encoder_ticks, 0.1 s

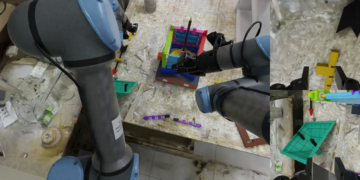R joints -65 -107 -130 -3 132 37, 453 5 266, 5 76 -65, 0 -65 -76, 30. L joints -73 -133 -97 -22 81 -173, 742 299 100, 34 -6 -94, -10 99 -10, 35. Camera 91 7 885, 36 21 -91, 23 -96 -13
1310,831,571,2011,3545,2474,30,1212,531,947,1802,2971,84,35

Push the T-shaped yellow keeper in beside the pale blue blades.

1313,829,571,2015,3544,2478,29,1212,514,962,1805,2982,104,36
